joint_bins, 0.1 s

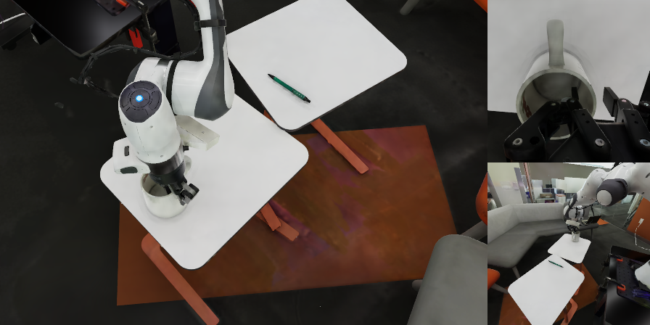R joints -8 65 -32 -80 46 136 27, 603 -390 83, 6 0 -100, 100 8 6, 39. Camera 1002 -605 1076, -31 33 -89, 74 67 0

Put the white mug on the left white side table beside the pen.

128 128 128 128 128 128 128 99
